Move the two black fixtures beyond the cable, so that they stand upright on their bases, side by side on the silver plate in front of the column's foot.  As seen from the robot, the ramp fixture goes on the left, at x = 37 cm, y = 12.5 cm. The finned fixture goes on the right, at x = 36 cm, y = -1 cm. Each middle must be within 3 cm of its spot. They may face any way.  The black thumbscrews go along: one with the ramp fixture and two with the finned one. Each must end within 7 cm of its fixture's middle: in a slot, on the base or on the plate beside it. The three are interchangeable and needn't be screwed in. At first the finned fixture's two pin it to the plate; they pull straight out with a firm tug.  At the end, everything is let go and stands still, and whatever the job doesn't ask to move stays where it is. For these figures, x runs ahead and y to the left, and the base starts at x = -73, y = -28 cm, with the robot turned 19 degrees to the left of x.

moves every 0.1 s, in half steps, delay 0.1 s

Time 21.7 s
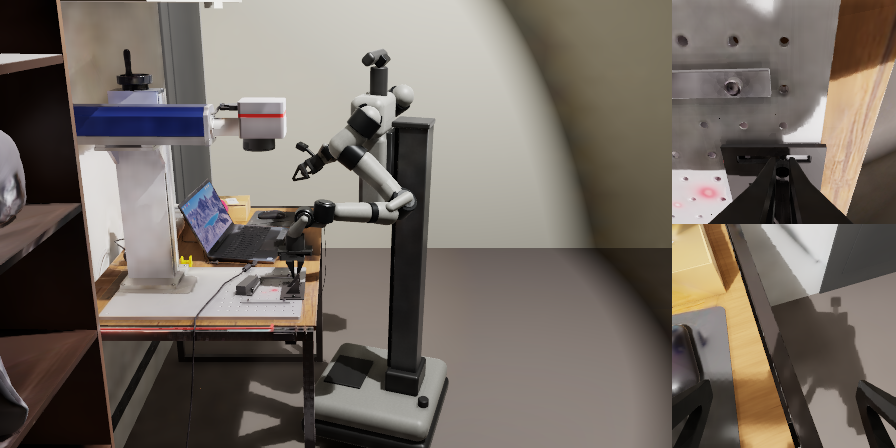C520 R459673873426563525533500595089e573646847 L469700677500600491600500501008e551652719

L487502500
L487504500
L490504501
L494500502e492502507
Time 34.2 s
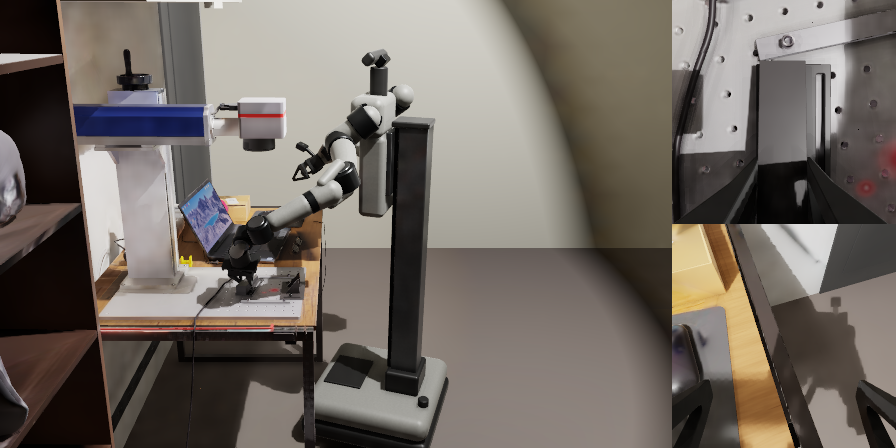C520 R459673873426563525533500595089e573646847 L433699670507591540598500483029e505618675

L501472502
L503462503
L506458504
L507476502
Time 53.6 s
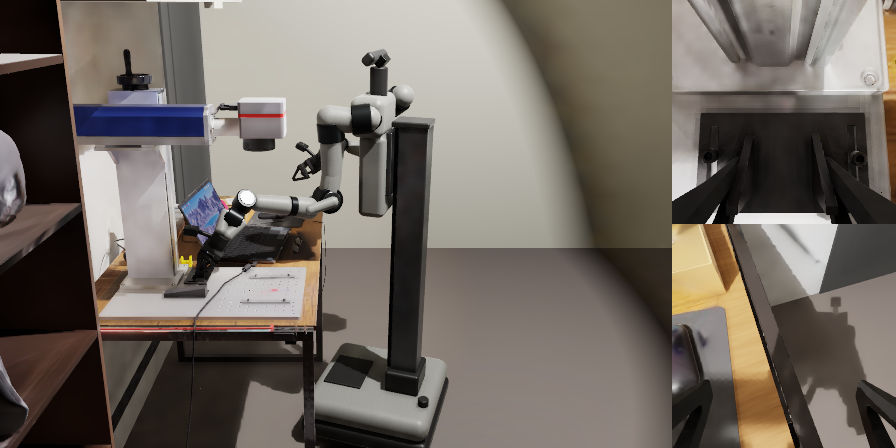C520 R459673873426563525533500595089e573646847 L393698691443582498500502600052e493653736

L500498500500500500514
hold
hold
hold
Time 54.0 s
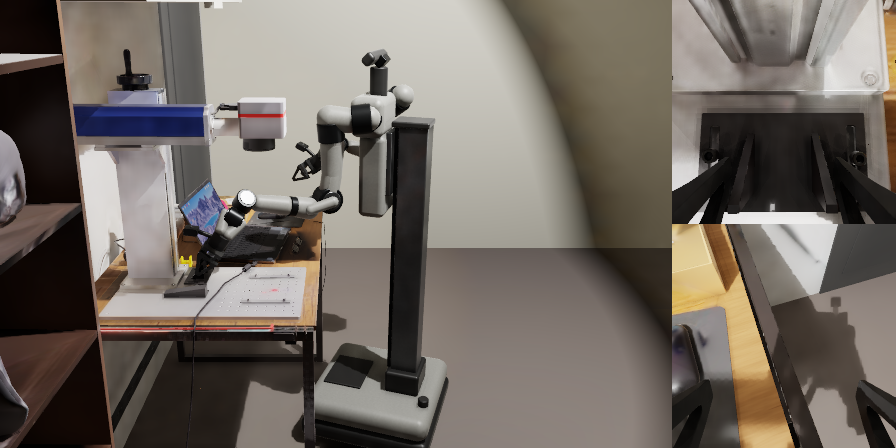C520 R459673873426563525533500595089e573646847 L393698691443582498500502600065e493653735

hold
L501470502
L501442502
L510422492
L518422485
L536446471
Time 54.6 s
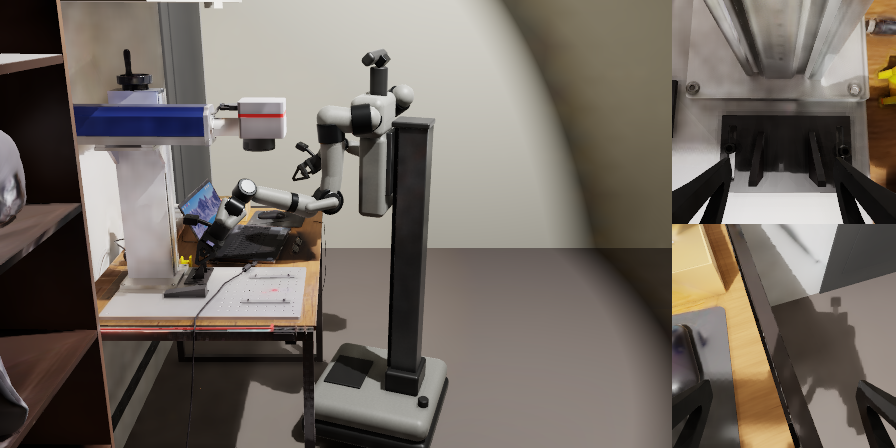C520 R459673873426563525533500595089e573646847 L394687690442582498499502600065e494653732

L545474470
L541488473
L528490478
L520486485
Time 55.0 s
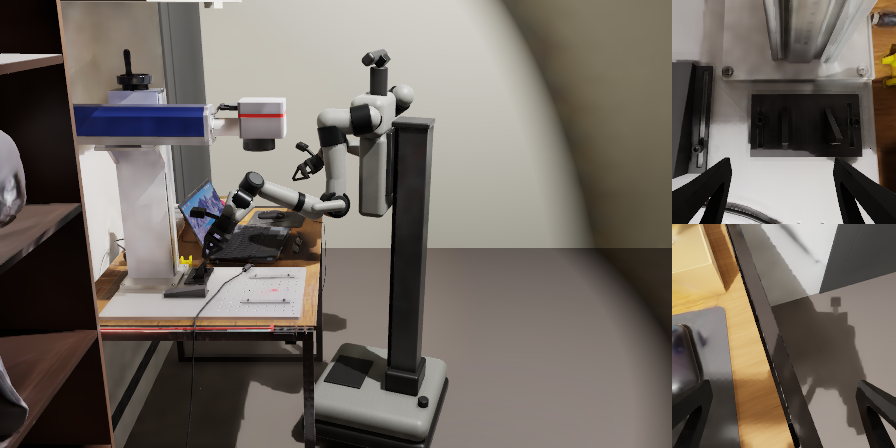C520 R459673873426563525533500595089e573646847 L401681685443582498500503600065e499655726

L519486489
L519490487
L516494490e508502504
L514492493e504502507
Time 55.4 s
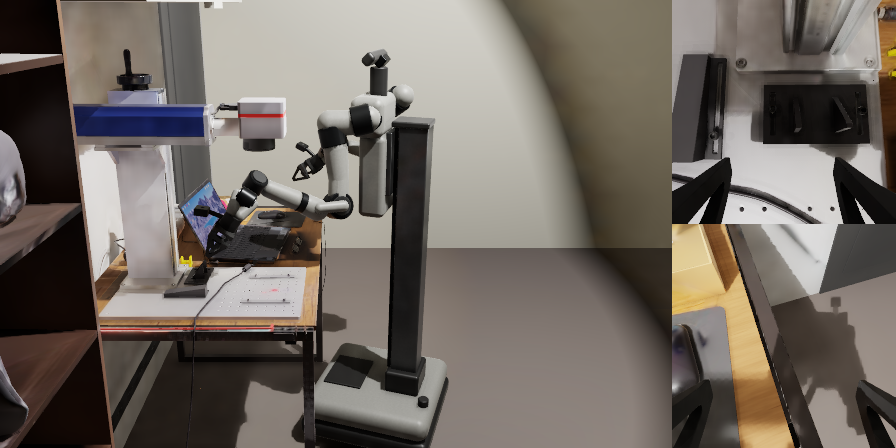C520 R459673873426563525533500595089e573646847 L404679682443582497500503600065e501655723

L511490494
L509492497
L513494494
L509494495
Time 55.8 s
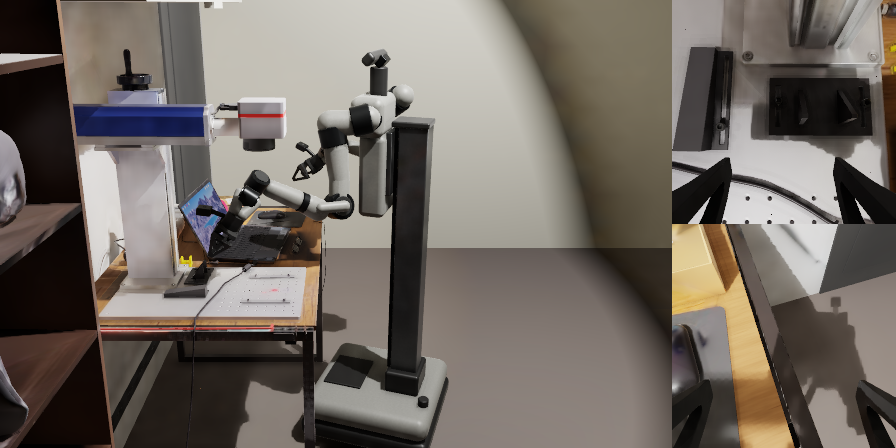C520 R459673873426563525533500595089e573646847 L406678681443582498499502600065e502655724

L504494499
L501496502e499500509
Le499500509
L499498504
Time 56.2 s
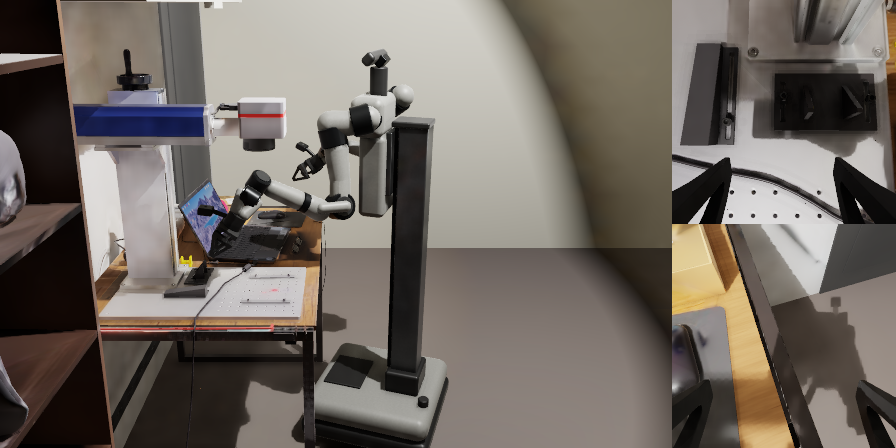C520 R459673873426563525533500595089e573646847 L408678679444583497499503600065e502655724

L498496505
L499498503
hold
hold
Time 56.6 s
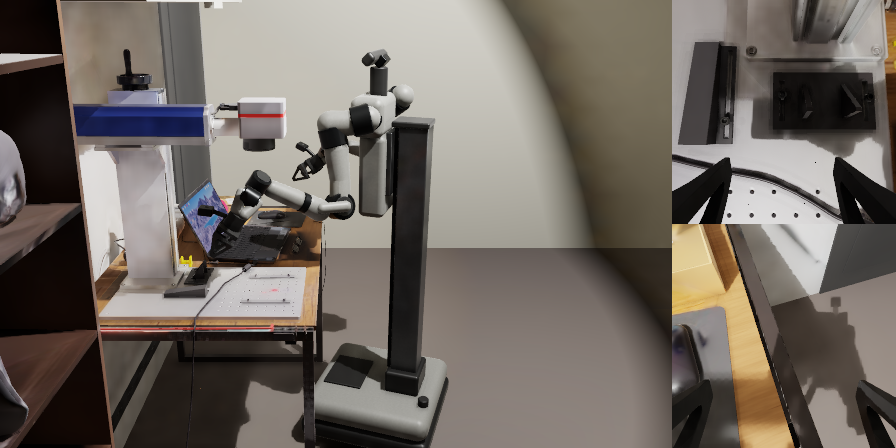C520 R459673873426563525533500595089e573646847 L408678680444583498500502600065e502655724

hold
hold
hold
hold
